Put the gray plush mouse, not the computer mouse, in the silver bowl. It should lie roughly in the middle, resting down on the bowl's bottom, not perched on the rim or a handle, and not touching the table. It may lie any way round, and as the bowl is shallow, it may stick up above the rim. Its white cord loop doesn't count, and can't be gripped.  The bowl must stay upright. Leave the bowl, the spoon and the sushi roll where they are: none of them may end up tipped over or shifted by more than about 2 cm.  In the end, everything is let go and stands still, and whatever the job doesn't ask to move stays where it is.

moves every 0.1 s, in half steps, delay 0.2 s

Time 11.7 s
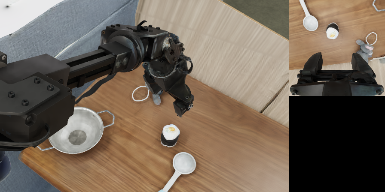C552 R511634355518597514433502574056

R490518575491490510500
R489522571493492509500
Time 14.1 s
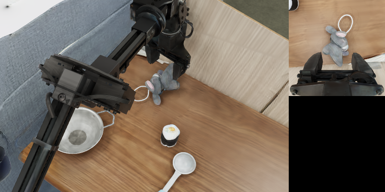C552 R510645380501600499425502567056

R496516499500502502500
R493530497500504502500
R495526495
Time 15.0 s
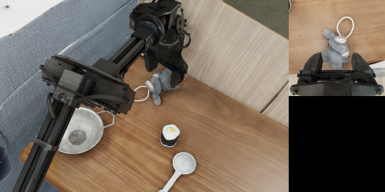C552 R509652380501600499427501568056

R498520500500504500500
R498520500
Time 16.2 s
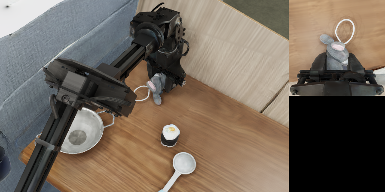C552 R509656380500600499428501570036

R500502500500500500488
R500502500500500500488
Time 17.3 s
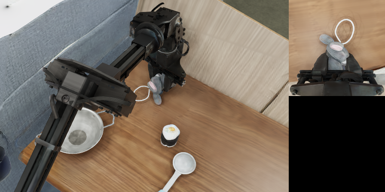C552 R509656379500600499428501570031

R460398476507500493500
R444428469507498495500
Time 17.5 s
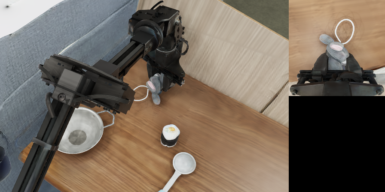C552 R507650377500600499429501571031

R439466463505498495500
R440484457503498495500
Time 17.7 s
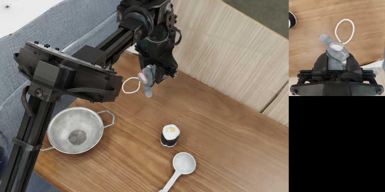C552 R503644376501600502429500571031

R460492468
R461490470501496496500
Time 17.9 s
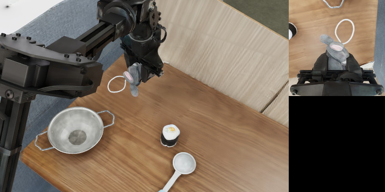C552 R495642371502600503430499571031

R454490465505498495500
R440492457503498495500
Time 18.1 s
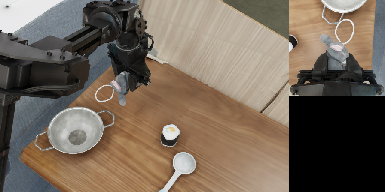C552 R492642368503600504430499571031

R459490472503496495500
R459492472503496495500
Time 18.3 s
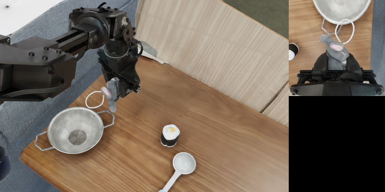C552 R486642364504600505430499572031

R451496463503498495500
R440498457503496495500
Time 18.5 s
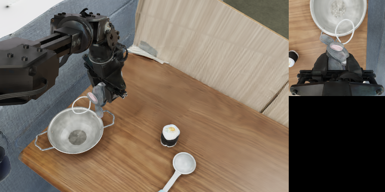C552 R483642362504600506430499571031

R459496474503496495500
R473510482501496496500
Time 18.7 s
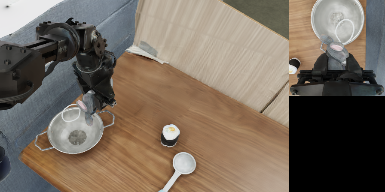C552 R478642358506600506430499572031

R479524483503496495500
R479528481
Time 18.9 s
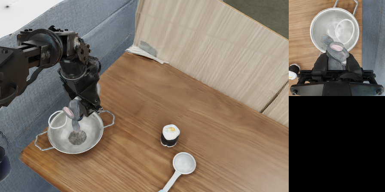C552 R473643355507599508430499572031

R481522485501498496500
R491520493
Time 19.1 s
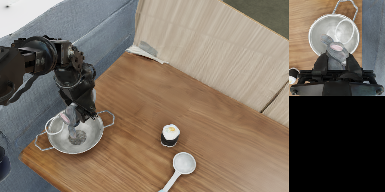C552 R471646353508599509430499571031

R497520494
R499518496
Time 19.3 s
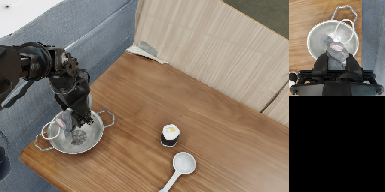C552 R470647353509599511430499571031

R499516496
R500514498502496498500
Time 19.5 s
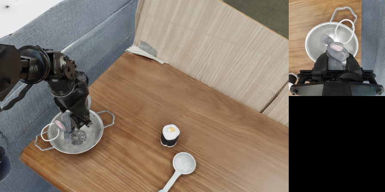C552 R470649353509599511430499571031

R500516498
R499516496
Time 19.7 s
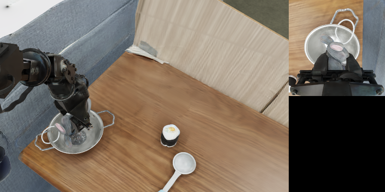C552 R470650353509599512430498571031

R499510496
R500504498
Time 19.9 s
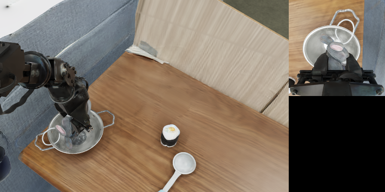C552 R469652353509599512430498571031

hold
hold
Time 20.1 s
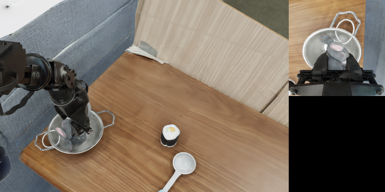C552 R469653353509599512429498571031

hold
hold
hold
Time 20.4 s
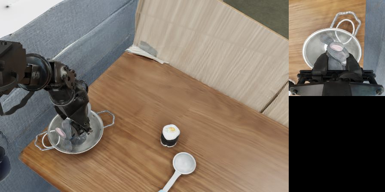C552 R469653353509599512429498571031

hold
R500500500500500498519
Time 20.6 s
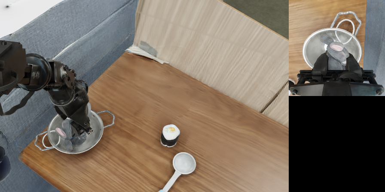C552 R469653353510599512429499570031

R500498498500500498519
R500500500500500500511
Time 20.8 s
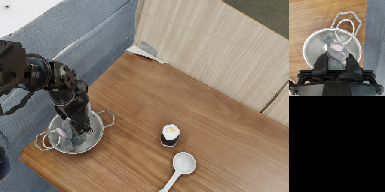C552 R470653353510599512429499570039

R500500500
hold
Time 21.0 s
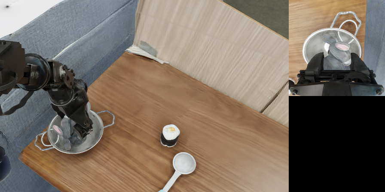C552 R469653353510599512429499570050

hold
hold
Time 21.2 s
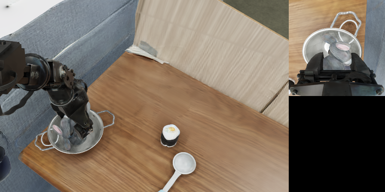C552 R469653353510599512429499570050

R500490498500500500506
R499480496500500500506
R497462494
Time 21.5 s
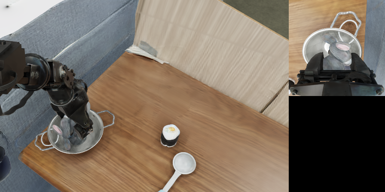C552 R469653353510599511429499570051

R495444493
R491430493
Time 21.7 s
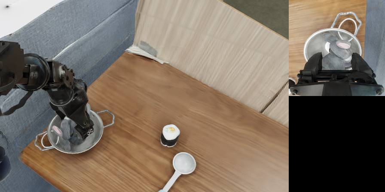C552 R469650352511599511429500571055

R489422492
R491450495
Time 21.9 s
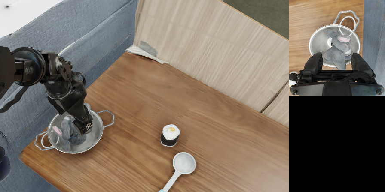C552 R469644351512599511429501571055

R496480501
R496494501
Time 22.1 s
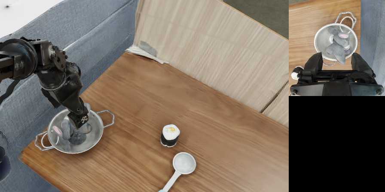C552 R469639350512599511429500570055

R496498501
hold
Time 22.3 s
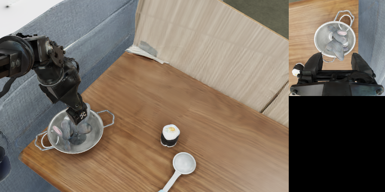C552 R468637351512599512429500570055

hold
hold
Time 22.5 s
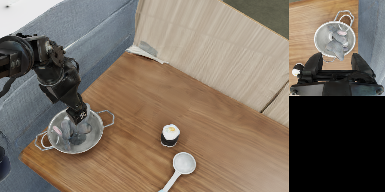C552 R468637351512599512429500570055

hold
hold
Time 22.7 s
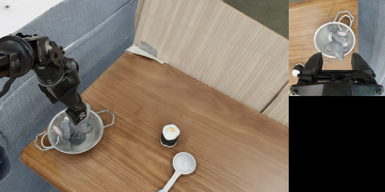C552 R468637350511599512429500571055

hold
hold
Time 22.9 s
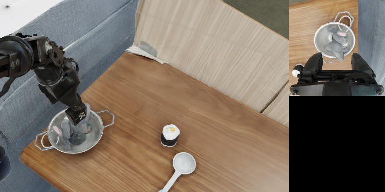C552 R468637350511599512429500571055

hold
hold
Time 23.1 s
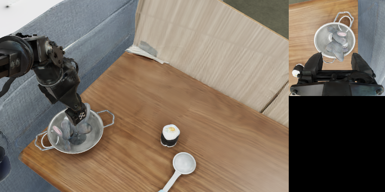C552 R468637350511599512429500571055

hold
hold
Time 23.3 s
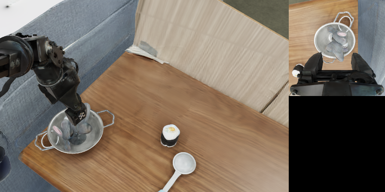C552 R468637350511599512429500570055

hold
hold
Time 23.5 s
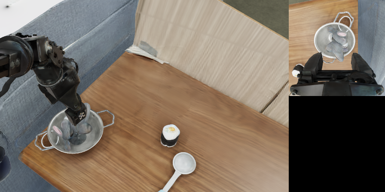C552 R468637350511599512429500570055

hold
hold
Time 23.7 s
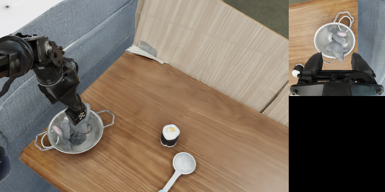C552 R468637350511599512429500570055

hold
hold
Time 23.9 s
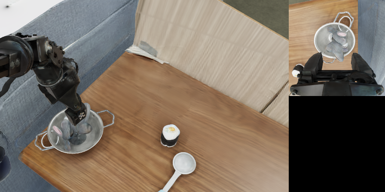C552 R468637350511599512429500570055

done
